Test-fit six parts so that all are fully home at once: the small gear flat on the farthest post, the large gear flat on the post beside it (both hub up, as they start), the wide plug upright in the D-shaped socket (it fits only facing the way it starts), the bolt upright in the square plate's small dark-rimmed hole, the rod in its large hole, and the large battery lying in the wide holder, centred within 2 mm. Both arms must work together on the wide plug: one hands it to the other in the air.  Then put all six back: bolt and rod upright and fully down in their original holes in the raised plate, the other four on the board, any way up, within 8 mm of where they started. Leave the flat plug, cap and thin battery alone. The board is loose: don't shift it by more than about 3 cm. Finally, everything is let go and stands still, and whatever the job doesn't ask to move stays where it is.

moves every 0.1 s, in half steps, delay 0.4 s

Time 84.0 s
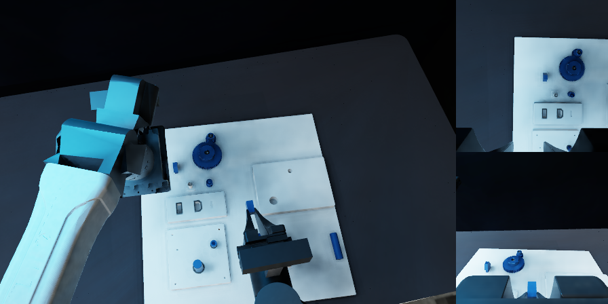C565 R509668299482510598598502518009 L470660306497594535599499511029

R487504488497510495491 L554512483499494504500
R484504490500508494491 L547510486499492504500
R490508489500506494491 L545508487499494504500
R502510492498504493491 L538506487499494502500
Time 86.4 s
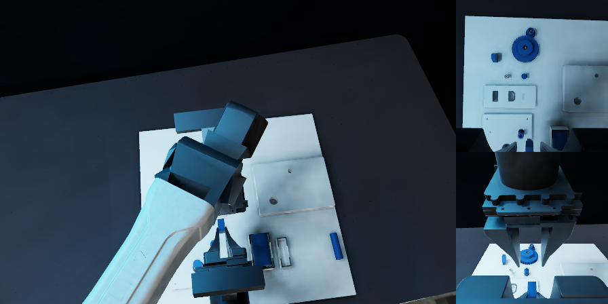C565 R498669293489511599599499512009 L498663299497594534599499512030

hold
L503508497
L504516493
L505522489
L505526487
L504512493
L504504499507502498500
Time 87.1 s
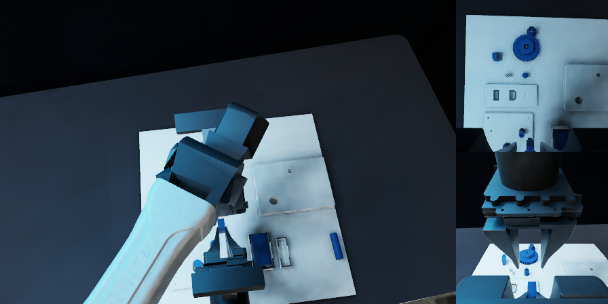C565 R498669293489511599599499512009 L498663299497594534599499512030

L504500501507502496500
L502500499507502496500
L503500497507502496500
L502496499507502496500
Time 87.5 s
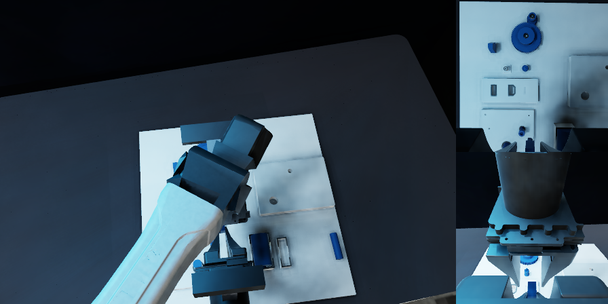C565 R498669293488511599599499512009 L498669296495595531599501511030

L504490499510502494500
L504484501510500494500
L501480502510500494500
L503478503510500494500
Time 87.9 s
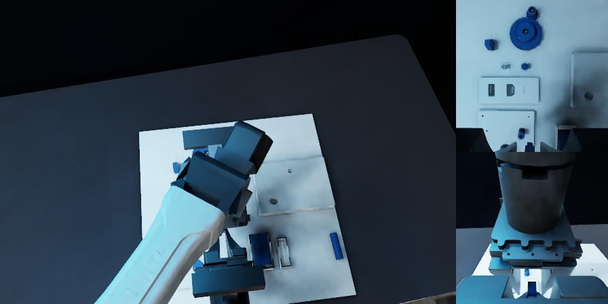C565 R498669293488511599599499512009 L498673295495595529599502511030

L501478502507500496500
L499478502507500496500
L500480500507500496500
L500488500
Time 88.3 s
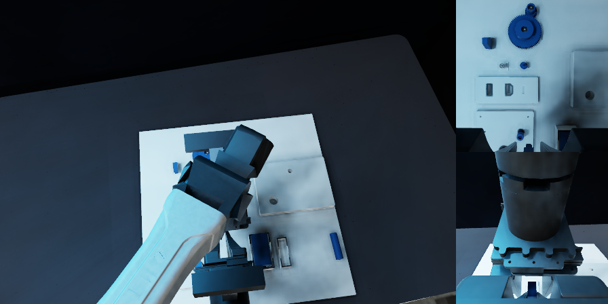C565 R498669293488511599599499512009 L499673295495595530599502511030

hold
L499504502
L500508500
L500508500
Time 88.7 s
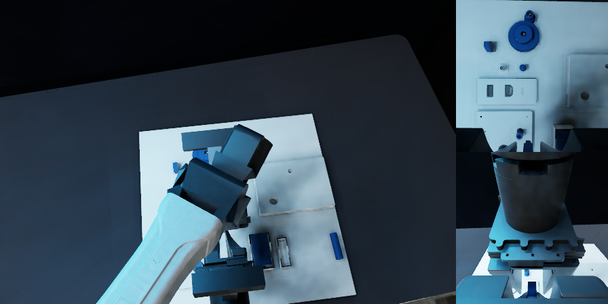C565 R498669293488511599599499512009 L499671295497594533599499511030

L498508499
L498506499
L499506498
L499506498
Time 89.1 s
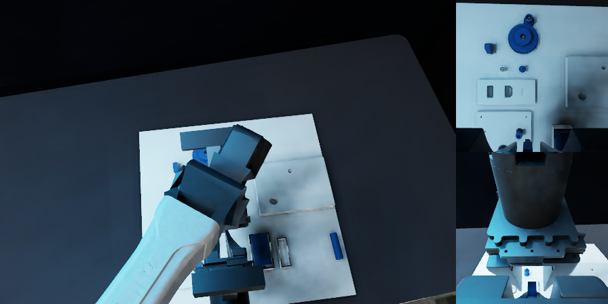C565 R498669293488511599599499512009 L499670296498594535599499511030

L498506499
L500504500
hold
hold
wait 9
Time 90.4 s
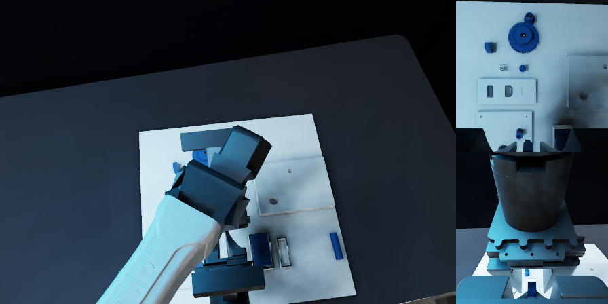C565 R498669293488511599599500512009 L499671295497594534599499511030

L500498500500500500471
L500498500500500500471
L500498500500500500484
L502498501500500500492
L502498501500500500492
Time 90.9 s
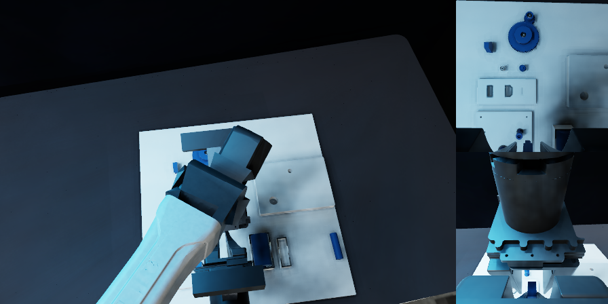C565 R498669293488511599599500512009 L499671295497594534599499511016

L502498501500500500492
hold
hold
hold
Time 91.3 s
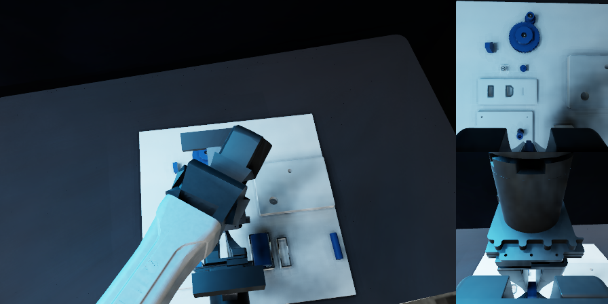C565 R498669293489511599599500512009 L499671295496594534599500511009

hold
R500500500501498498517
R500500500501498498517
R500500500501500498517
R504502499
R504502499
R504502499
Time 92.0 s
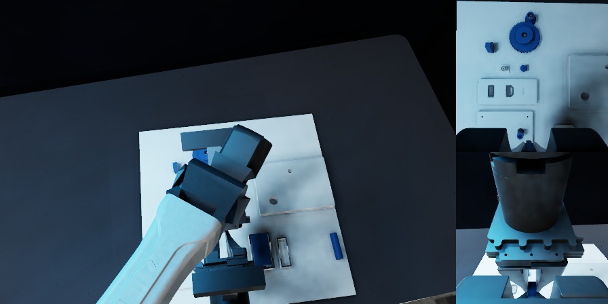C565 R497669293488511599599500512028 L499670296496594534599500511009

R504502501
R507500481
R508498461
R529484452
R553474454
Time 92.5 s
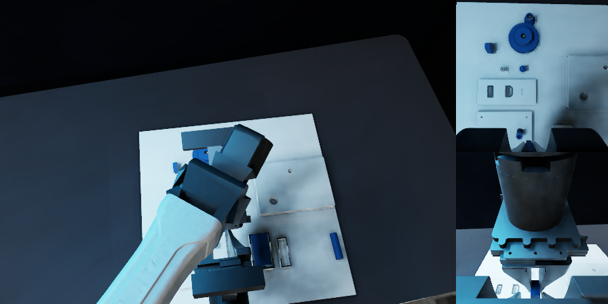C565 R497669293487511599599500513027 L499670296497594534599500511009

R578470485489504493500 L490506514498500499492
R586472512480504489500 L482508528496500501492
R582484526475500483500 L477510540493500502492
R576496532469496477500 L462518550488502505492
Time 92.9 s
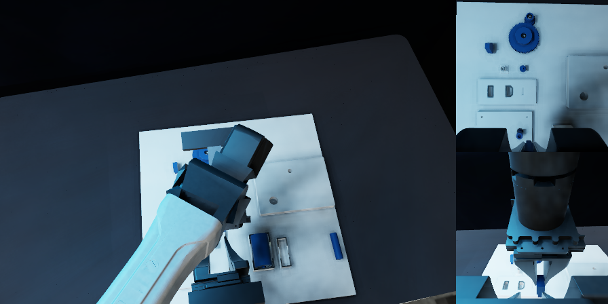C565 R498664286484509598599502515027 L499670296497594534599500511009

R564502531465490476500 L450526549481502508492
R558502530462486478500 L445532543479504511492
R558502530460484479500 L449540530477504510492
R557502527458482479500 L454546517475506510492
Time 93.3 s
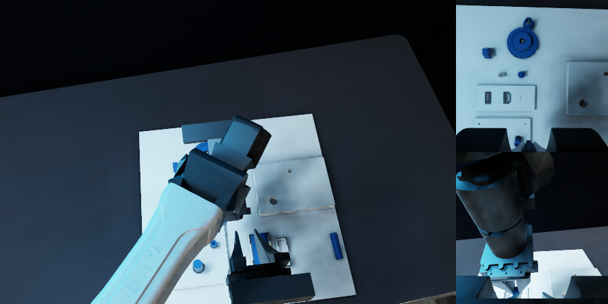C565 R510653290488514598599505511027 L498672301497594533599499512009

R555504525458482479500 L461546508475506510492
R554504522458480481500 L468544502480506507492
R557506521456478480500 L474540495486506507492
R555506519457478483500 L477536492491504504492
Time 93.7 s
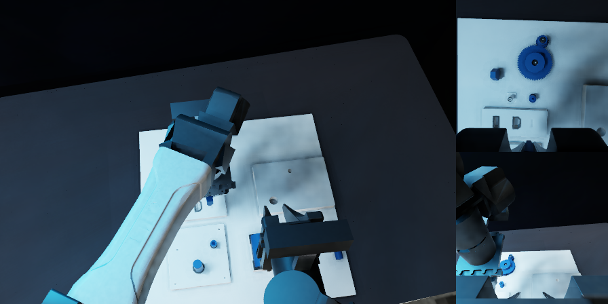C565 R520648297488526596599503511027 L492677310493596526599503513009

R555510519455478482500 L483524493493504502492
R550518513455478484500 L486518498
R546524508457480484500 L489508503
R532528498462482488500 L489506503
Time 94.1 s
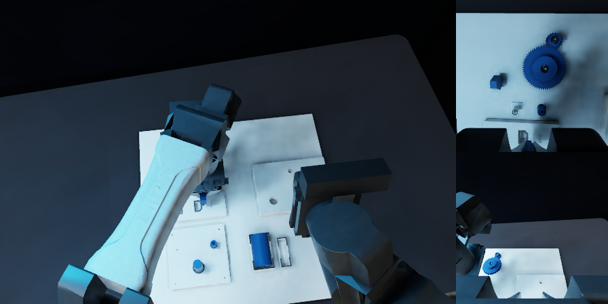C565 R531641305488540591599501513027 L489684312491598519599507512009

R525530492465482491500 L489506503
R523530490469486492500 L489506503
R525528490473490493500 L489506503
R523524492477492494500 L493506502
